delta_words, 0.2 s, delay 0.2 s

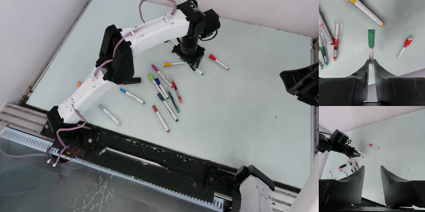R 335 414 260, 1 35 94, 91 40 -16, 43. L 134 641 452, 7 99 13, 69 -14 70, 11. Camera 712, 0 92 40, 100 0 0

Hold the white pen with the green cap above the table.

R right 0 close 1 L left 1 up 28 near 29 tipnear 2 cw 36 tipright 6 close 11
